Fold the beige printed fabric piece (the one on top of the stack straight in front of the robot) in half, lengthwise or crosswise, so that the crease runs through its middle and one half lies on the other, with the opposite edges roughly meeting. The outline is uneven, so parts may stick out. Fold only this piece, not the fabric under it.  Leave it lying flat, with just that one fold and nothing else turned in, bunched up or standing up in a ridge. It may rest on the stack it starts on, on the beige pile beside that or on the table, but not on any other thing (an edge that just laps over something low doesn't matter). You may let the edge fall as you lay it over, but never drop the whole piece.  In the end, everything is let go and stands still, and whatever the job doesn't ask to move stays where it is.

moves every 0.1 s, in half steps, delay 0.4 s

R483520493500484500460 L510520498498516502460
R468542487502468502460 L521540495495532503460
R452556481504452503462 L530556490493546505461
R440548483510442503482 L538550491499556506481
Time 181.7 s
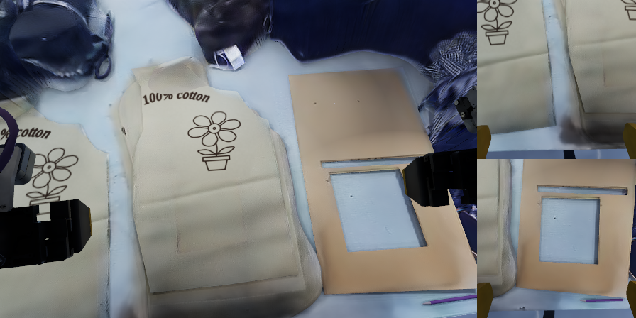C560 R574603303495589546599500511093 L437604285495589545599500512093

R435538488516438504491 L543540494503562505490
R435540490515436506500 L547538497505564505500
R435544490515436506500 L547542497505566505500
R433544488515434506500 L547546495503566505500
R431542488515434508500 L547544495504564503500
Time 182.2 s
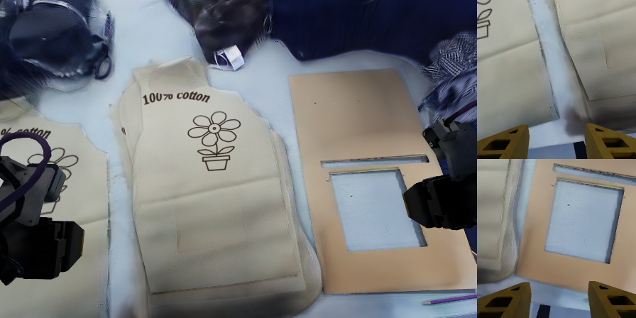C560 R569615299486591539596502529037 L440615282501593537600501494036

R433540486515434508500 L547544495504564503500
R433542486515436508500 L547546495504564503500
R434544484515436510500 L548546493504564503500
R432544482515436510500 L546546493502564500500
R434544482515436510500 L546548493500564500500
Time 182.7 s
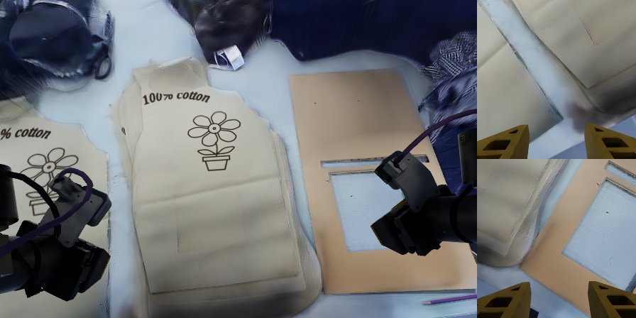C560 R559628295471590532580504560037 L446627280511595531591503459036

R434546482513436510500 L546552493500564500500
R434550482510436512500 L546558491496562499500
R434556482508436511500 L546562489494562499500
R435558478506438511500 L544562488494562499500
R452534485506454511500 L534542491496546497500
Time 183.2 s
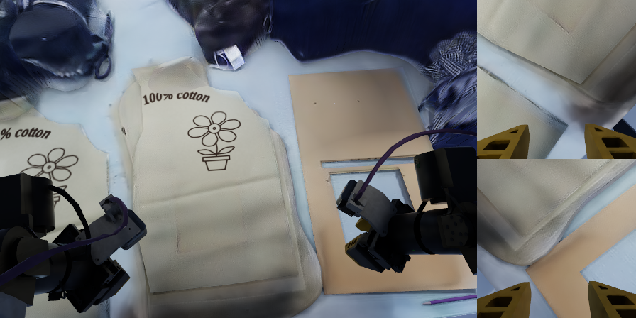C560 R549640291459589522553504585037 L452637278517596523571505430036

R456530485506458511500 L530538490496542497500
R458526486506460511500 L529534492496538497500
R455534479502458510500 L532540487492538497500
R464524481500468510500 L524530485492528497500
R470518483500474510500 L520526485492524497500
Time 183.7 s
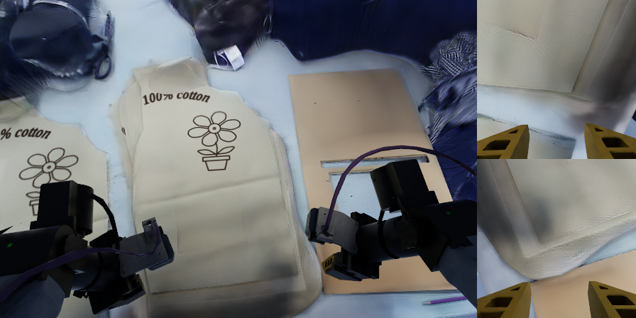C560 R541651288453588509524503597037 L457648277520597514545504411036

R472514484501476508500 L518522487494522497500
R470516481497476508500 L520524485492522497500
R473518480495478507500 L519524483492520497500
R475516478495480507500 L517522482492520499500
R477514478497480510500 L517520482492518499500
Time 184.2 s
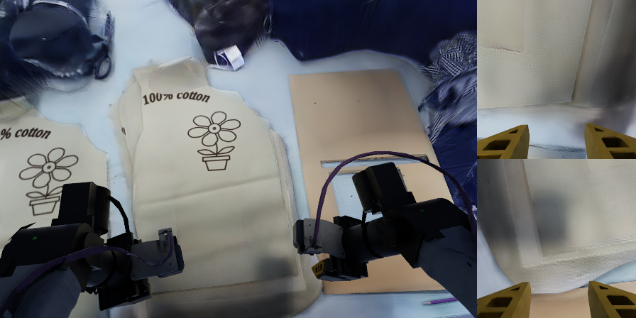C560 R536656287450587503505500600037 L460653277521597510528504404036

R477514478497482510500 L517522482490518499500
R479512479495484509500 L513520482490516499500
R481506481495486507500 L509516481490512499500
R485502482495490507500 L507512481492508499500
R487500482493492507500 L507508481492506499500
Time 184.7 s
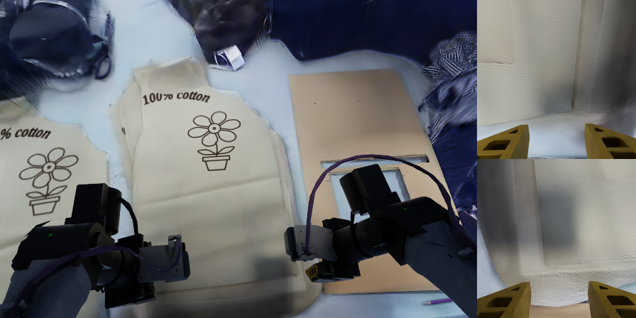C560 R533659287450587499495499600037 L462656277522597508518504402036

R487500482493492507500 L507508479492506499500
R487500482493492507500 L507508479492504499500
R488498484493494505500 L507506481492504499500
R494498489495496503500 L504502484492502499500
R497500491 L504500488494502499500
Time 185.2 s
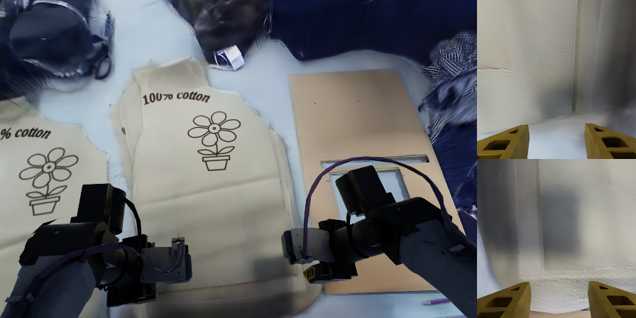C560 R532661286450586497492498600037 L463657277522597506514503401036

R501500492 L502500488
R501500494 L501500492
R503500494 L501500494
R503500494
R503500496
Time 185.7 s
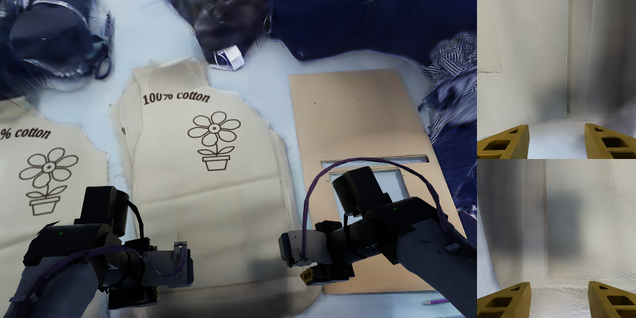C560 R530660285447585495488499599037 L463658276522597504512501401036

hold
hold
hold
hold
hold
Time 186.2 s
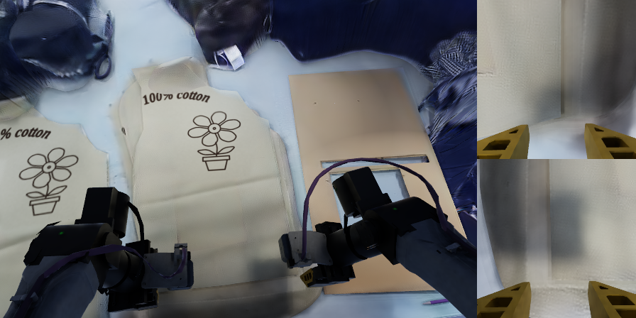C560 R530661284447585493488500599037 L463658274522597502512499401036

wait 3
R486520498 L506522503
R474536496 L510540503
R466548497 L512554502
R469546503504506501500 L511554508
R480532513506508501500 L508536515508496499500
R483526518508510501500 L507530519508496499500
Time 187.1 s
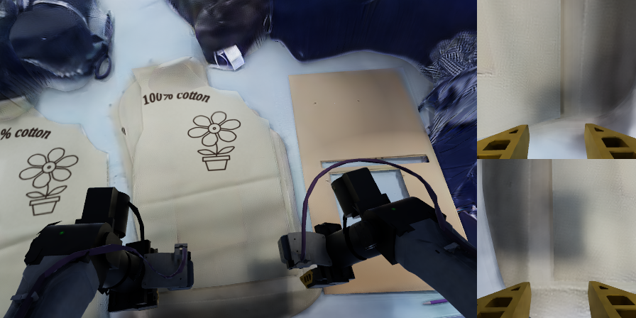C560 R529661283447585492487501599037 L464659274522597501511498401036

R485524518508508501500 L508528517508494499500
R486526514506506501500 L508528513506494501500
R488524512506506499500 L506526511506494501500
R490522513506506499500 L504522511506494501500
R490520513506506499500 L504524511506494501500
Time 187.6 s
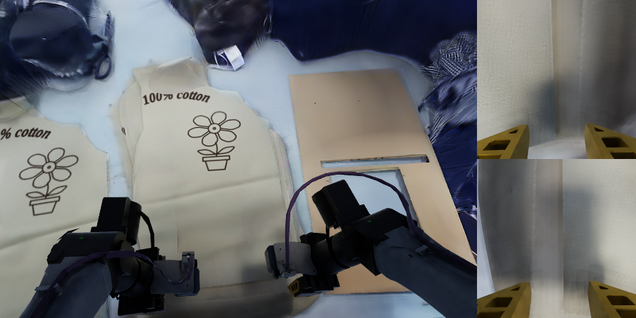C560 R525668281448584489486504599037 L465667273522597499509497400036

R492522513506506499500 L505526509504496501500
R494520513506506499500 L505522509
R498516512506506499495 L500516510504496501495
R500512512506506499495 L500510510504494501495
R500510510506506499494 L501508508504494501494
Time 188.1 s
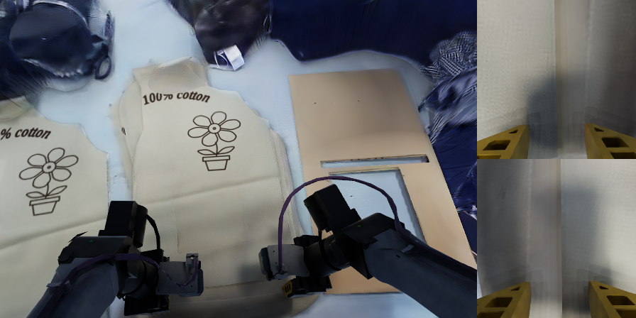C560 R522671281447584490486504599037 L466671274522597500510498401036

R502510510506506499494 L501508506504494501494
R503510509507504497494 L499506506504496501494
R503506509505504497494 L499506504504496501494
R503506507503502496494 L499502504502498500494
R503504505503502496494 L500502502502498500494
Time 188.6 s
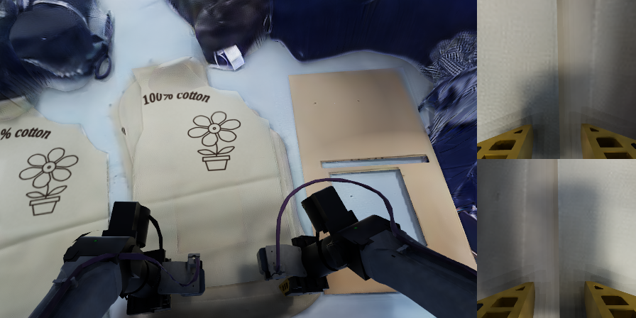C560 R521672281447584490487503599030 L467672274522597500510498401029

R504504501502502498494 L500500500500500500494
R504504499500500498494 L500500498500500500494
R505504497498500498494 L501500496498500500494
R505502497498500498494 L499500494498500500494
R503502496498500498495 L499500494498500500495
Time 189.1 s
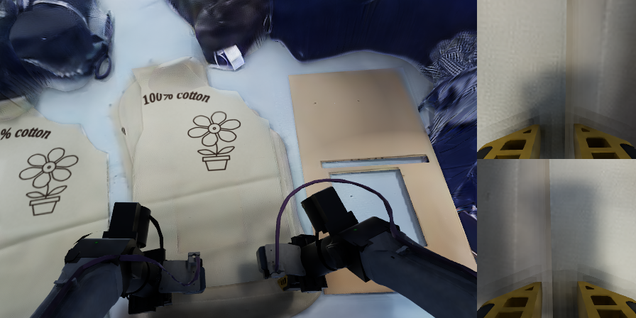C560 R521673283446584493488501599019 L467673275522597502512500401018

R503502496498500498495 L501500496498500500495
R502500498500500498495 L500500498500500500495
R502500500500500500495 L500500498500500500495
R502500500500500500495 L500500498500500500495
R502500500500500500495 L500500498500500500495
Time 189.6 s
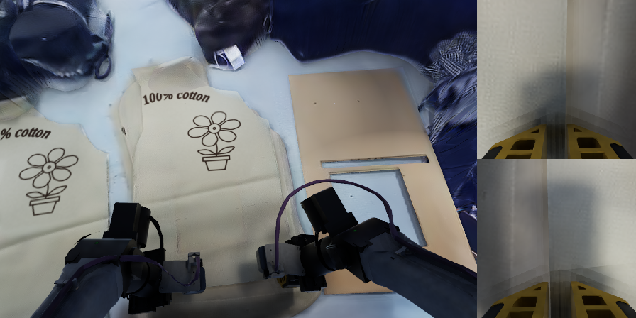C560 R521673283447584494489500599010 L467673275522597502512500401009

R502500500500500500507 L500500498500500500507
hold
hold
hold
hold
R504480499503500496509 L496480497502500502509
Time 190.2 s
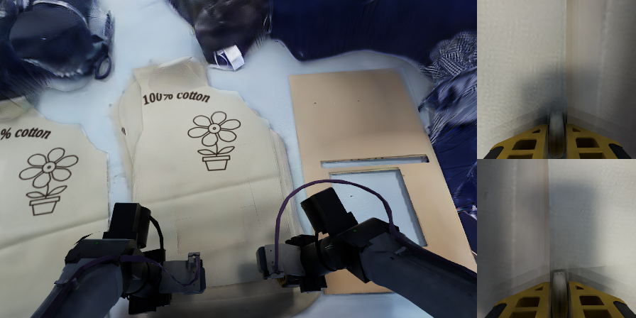C560 R521673283447584494488500599009 L467673275522597502512499401009

R507458497505500493500 L493460495503500505500
R507420493514500490500 L493426491511500508500
R505388493522500489500 L494396489519498511500
R503358492528500488500 L492370487525496512500
R503346490528502488500 L491358482524494514500
R507346479526502488500 L492356473522492515500
R513350470524504487500 L491358462520490515500
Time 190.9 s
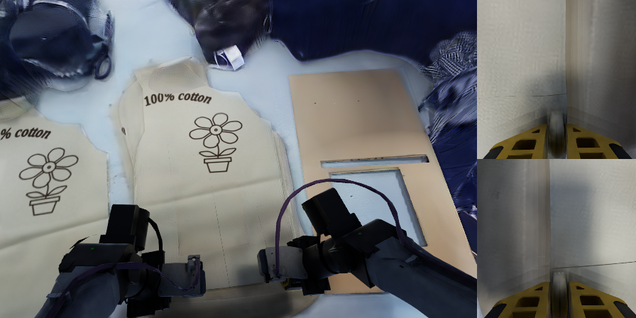C560 R522668281450586496487497599009 L468668274522597506511503401009

R516354462524504491500 L493358454520488513500
R516354458523504495500 L491356452523488509500
R518354460524504500500 L491354454525486510500
R518352464526506502500 L488354458525486510500
R517350480526506502500 L485352476525486510500
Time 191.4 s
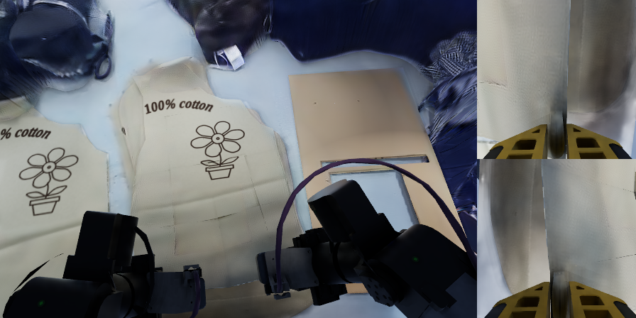C560 R522643279454588512484478596009 L469646271518596523511521403009

R515350496528508504500 L481350491527486510500
R514396502518508503500 L480396501519488509500
R510448501508506499500 L479442503511490508500
R508488499501506496500 L481484503501490508500
R504492501 L485486508503492507500
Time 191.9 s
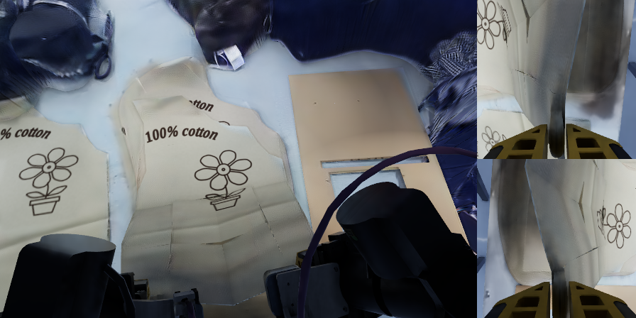C560 R522612272453584528481460590009 L471615263516590541513539409009

R502486502 L484480510507492505500
R502482502506504503500 L486478512509494505500
R500482502506502503500 L488478512509494505500
R500484502 L491484509508496503500
R500490502 L493492505504496503500
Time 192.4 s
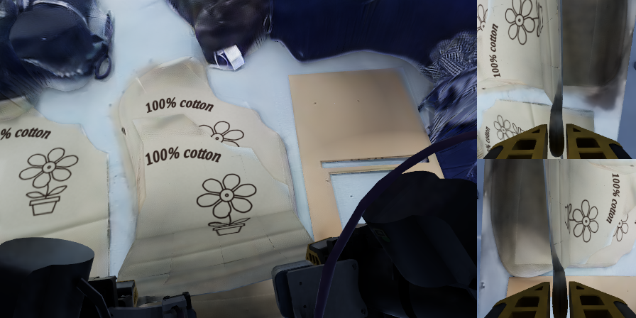C560 R524604272454583532483457588009 L470608261514589544514542410009

R500496500 L495498503
L495498503
hold
hold
hold
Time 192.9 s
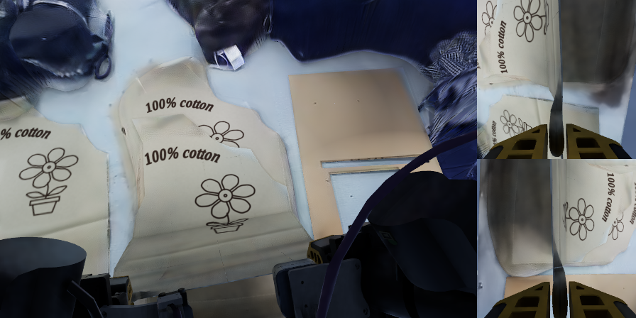C560 R524602273454582534484455588009 L469605262511588547515545412009

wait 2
R496462528510498501507 L496464528510500501507
R491428557518498503500 L490430555520498503500
R484428579518496503500 L487430575518500503500
R485458587510494500500 L490456581510502501500
R484484582503490496500 L492476582506506503500
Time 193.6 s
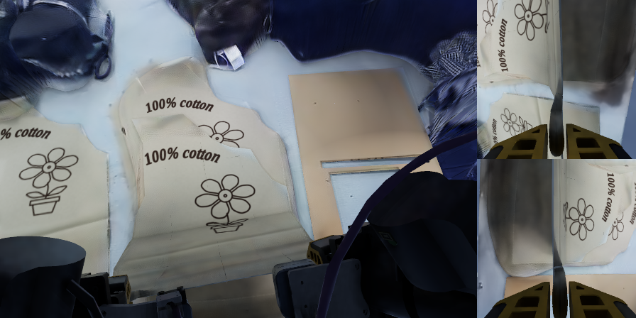C560 R523602273454582534484454588009 L468605263510587548516546412009

R489494557501490496500 L497488558504508501500
R487500557502490498500 L497494562506508501500
R487502561504490501500 L496494564508508499500
R484504582504492501500 L493496586508508499500
R486506569504492501500 L497500572508508499500
